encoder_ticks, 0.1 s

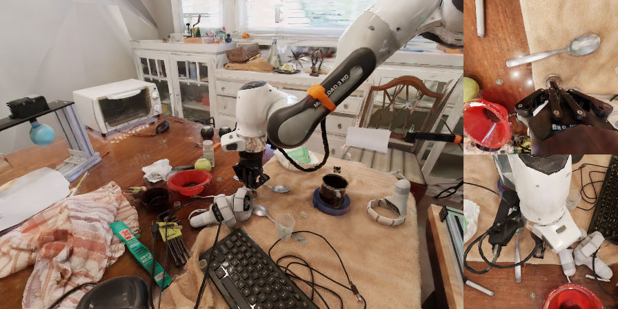R joints -32 44 36 -106 -37 137 -56, 630 24 26, -1 1 -100, -98 17 2, 1. Camera 381 537 512, 45 -73 -52, -85 -52 -1
1679,2547,2463,846,1624,3601,1415,1

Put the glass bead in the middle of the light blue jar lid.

1671,2537,2459,824,1616,3617,1420,0
